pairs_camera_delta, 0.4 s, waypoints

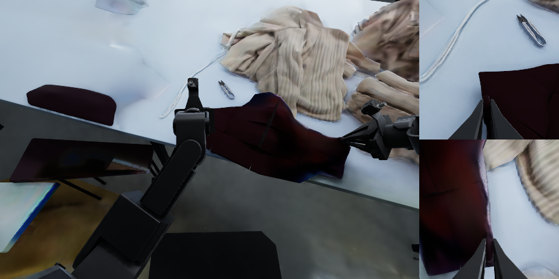R 388 1 529, -45 8 89, 64 -66 39, 9. L -38 -67 565, 0 -23 97, 100 -3 -1, 9. Base. Camera 507, 0 -51 -86

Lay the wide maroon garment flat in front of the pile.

R: position x=+0 y=+12 z=+9 rotation rx=-0.4 ry=+0.4 rz=-0.2 grip=-9 | L: position x=-1 y=+10 z=+10 rotation rx=-1.5 ry=-0.2 rz=+0.2 grip=-9 | base forward=+0 left=+0 turn_left=+0.0
